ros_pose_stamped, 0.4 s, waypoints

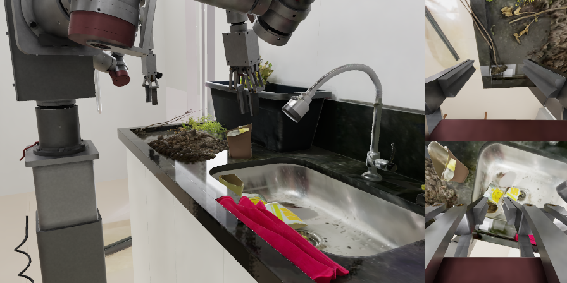R 403 -190 182, 20 6 -98, 24 -97 -1, 28. L 322 453 120, 3 -3 -100, -3 -100 3, 82. Camera -83 -1011 326, 41 88 -24, 91 -42 0
right_pose: {position: {x: 0.4032, y: -0.1895, z: 0.1818}, orientation: {x: -0.987, y: -0.121, z: -0.105, w: 0.018}}
right_gripper: {position: 0.0277}
left_pose: {position: {x: 0.3219, y: 0.4528, z: 0.1199}, orientation: {x: 1.000, y: -0.016, z: 0.014, w: 0.016}}
left_gripper: {position: 0.0822}

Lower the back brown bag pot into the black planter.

right_pose: {position: {x: 0.4028, y: -0.1922, z: 0.1818}, orientation: {x: -0.987, y: -0.121, z: -0.104, w: 0.018}}
right_gripper: {position: 0.0285}
left_pose: {position: {x: 0.3749, y: 0.3175, z: 0.0928}, orientation: {x: 0.997, y: 0.071, z: 0.014, w: 0.033}}
